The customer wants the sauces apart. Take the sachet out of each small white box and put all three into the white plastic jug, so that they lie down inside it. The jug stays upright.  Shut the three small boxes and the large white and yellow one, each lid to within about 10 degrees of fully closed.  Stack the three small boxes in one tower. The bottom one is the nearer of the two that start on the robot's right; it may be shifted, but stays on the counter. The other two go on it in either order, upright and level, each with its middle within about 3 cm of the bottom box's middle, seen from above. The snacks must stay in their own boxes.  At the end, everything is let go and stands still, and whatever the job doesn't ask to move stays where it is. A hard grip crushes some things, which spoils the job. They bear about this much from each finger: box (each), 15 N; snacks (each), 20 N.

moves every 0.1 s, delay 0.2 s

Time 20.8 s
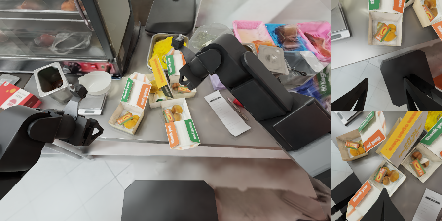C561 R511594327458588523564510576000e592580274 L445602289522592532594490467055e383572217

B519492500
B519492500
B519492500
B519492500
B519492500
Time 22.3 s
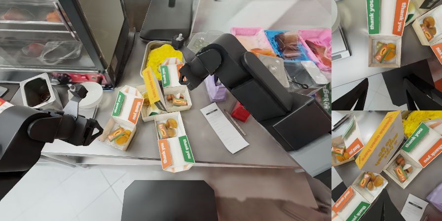C560 R512594331458588523564510576000e593580278 L446602293522592532594490466055e384572221

B519492500
B519492500
B519492500
B519492500
B514493500
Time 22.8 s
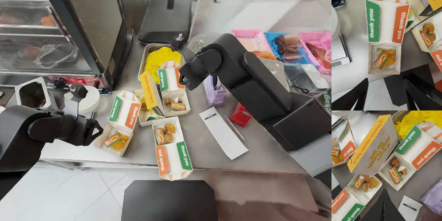C560 R514596333458588523564510576000e595582279 L448604295522592532594490466055e386574223

B509495500
B505497500
hold
hold
hold
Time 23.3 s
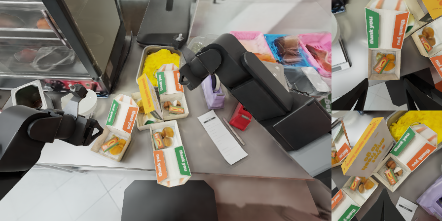C561 R510597331458588523564510576000e592584279 L445606293521592532594490467055e383575221

R488508504495500503500 L492512505499501500469
R476515507490499507500 L484523509498501500469
R469520510487500508500e482494518 L471534511496499503482
R467517512487500508500e483489522 L469536511495498503500e488482503
R484510511494499501500 L473536507495498502500e490486504
R493505505 L477533504495500503500
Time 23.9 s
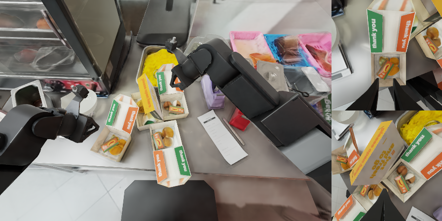C561 R502603333449585510561528574000e588583281 L441612298524591533592488464022e381573221

R496502499e505489509 L484525506497498501500
R495500499e507485511 L490522503
R502499502502499498500 L495519502
R505498504 L498517500
R502499502 L500515500
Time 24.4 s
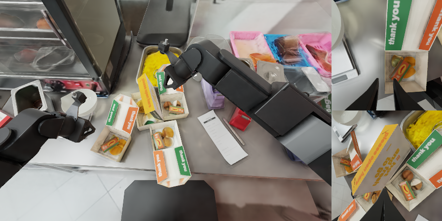C561 R497605334448585506560532574000e587579287 L433624300522593529593489464022e379570222

Re509485509 L500511500
Re510482511 L500511499
R503500500501499497500 L500511500
R497499498 L500513499
R495500497 L501513498
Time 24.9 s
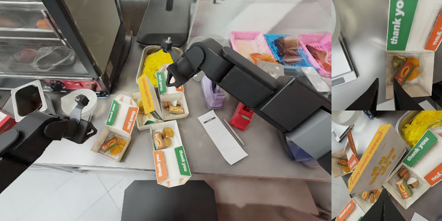C561 R500605335449585508561530573000e589575289 L433628300522593529593489465022e380571222

R497501498e504489507 L501510498
R497501498e504490507 L500507498
R503500501 L500505498
R504500503 L500505499
R502500501 L500505499
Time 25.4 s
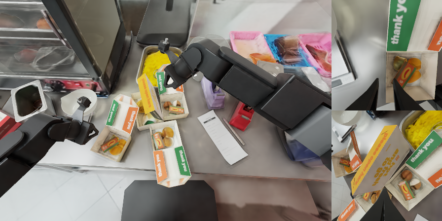C561 R498605334448585507560531574000e590573290 L433630300522593529593489465022e380572222

L500505499
L500504499
L500502499
L500502499
hold
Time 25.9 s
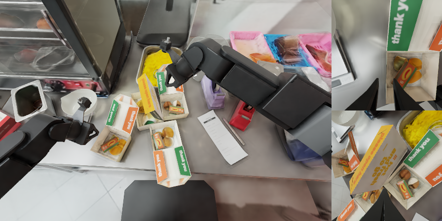C561 R499605335448585507561531573000e590572290 L433631300522593529593489465022e381573222

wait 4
L501512499
L503523498
L503527496
L502523496
L499518498
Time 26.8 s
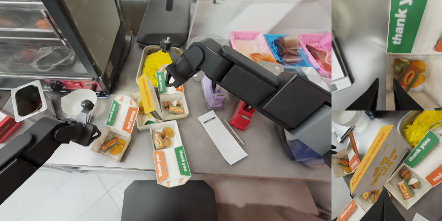C561 R499605335448585507561531573000e590572291 L434636300522593530593489465022e382575222

L500515498
L500509499
L500503499
hold
hold
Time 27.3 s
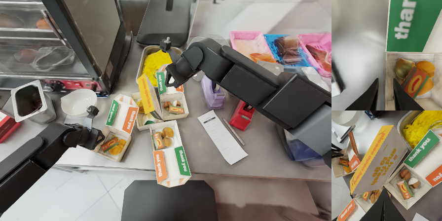C561 R498605335448585507561531573000e590572291 L435643300522593528593489465022e384577222

hold
hold
L499500501500500500483
L500500500500500500483
L499500500500500500494
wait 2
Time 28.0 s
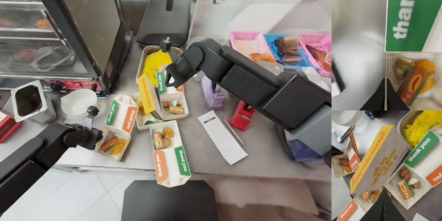C561 R498605335448585507561531573000e590572291 L435643300522593528593489465002e384577222

hold
L499492501
L498485501
L497483499501494499500
L493482499502488500500
L494491492501485500500
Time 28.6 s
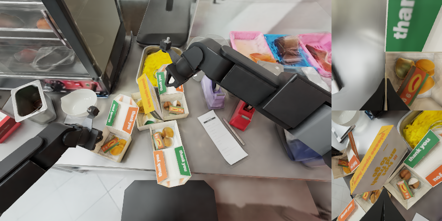C561 R498605335448585507561531573000e590572291 L435642299521594528594488467002e384577221

L497497491501483499500
L502504494501489498500
L507508498501497498500
L502509500
L500511499
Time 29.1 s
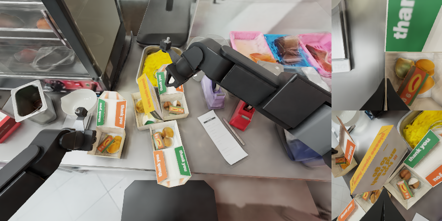C561 R498605335448585507561531573000e590572291 L431640297513594532599489490002e386579215

L500508499
L502505499
L502502499500501499522
L502501500500500500522
L500501499500500500512
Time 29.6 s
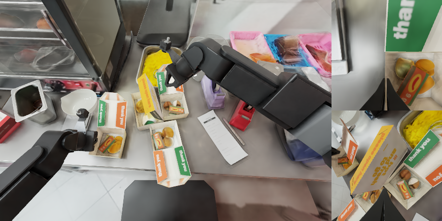C561 R498605335448585507561531573000e590572291 L430643297513593533599489491007e387580215

L502501499
L501501499
hold
L498484493
L495466487
L499456487500505501500e486481490
L499456494500510504500e484480500
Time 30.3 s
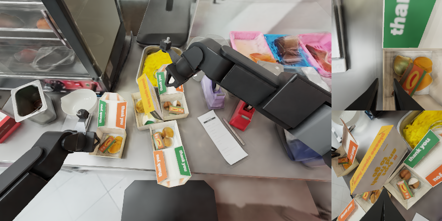C561 R498605335448585507561531573000e590572291 L431641294514594531599488491023e387580215

L508470502500514505532
L512482505498518506532
L514488508497519506519
L513489508497519507500
L512491507496519507500e493489537
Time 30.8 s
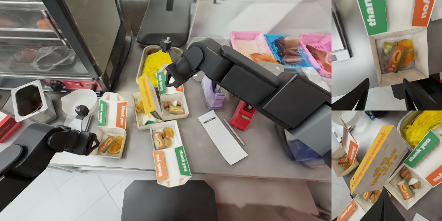C561 R498605335448585507561531573000e590572291 L434629290514597521595493471053e382573218

L512493508496518507500e493488540
L508500506496517508500
L508507505497515506500
L502508504497508504500
L501507505e497492517
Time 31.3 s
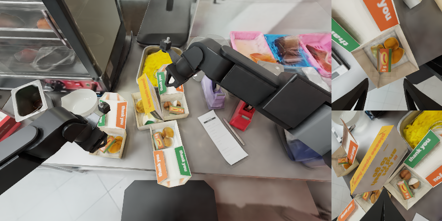C561 R498605335448585507561531573000e590572291 L441627291507599509581499442054e380571233

L500507505e495489515
L496508502
L491507503
L494507503
L495507503e496492508
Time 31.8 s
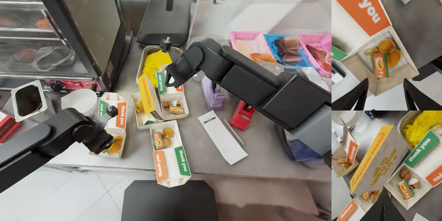C561 R498605335448585507561531573000e590572291 L444631291507600506578499438054e380570239

L496507502e496491510
L493502502
L493499504
L495499503
L495499504
